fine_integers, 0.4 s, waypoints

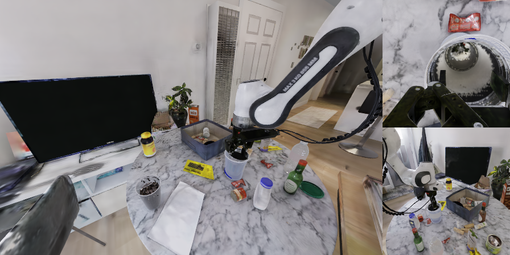R 525 44 132, 0 -1 -100, 51 86 -1, 61. Camera 331 531 529, 65 -61 -45, -69 -72 -3
52452,4423,13246,8259,30303,-93,6121

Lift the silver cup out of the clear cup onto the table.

52478,4380,11834,8168,30358,-55,6199
